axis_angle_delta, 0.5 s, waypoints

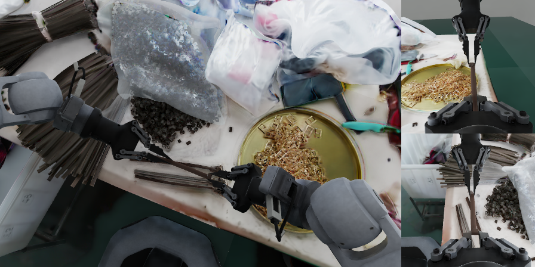R 353 -58 200, 2 67 -74, 100 -3 0, 13. L 353 47 185, -3 -93 -38, -100 3 0, 8. Camera 274 -62 876, 23 9 -97, 37 -93 0

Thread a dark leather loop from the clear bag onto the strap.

right position: 0.0 -0.3 0.0; rotation: 0.51 0.16 0.85 0.2; gripper: 0.7
left position: 0.0 -0.1 0.1; gripper: 0.0
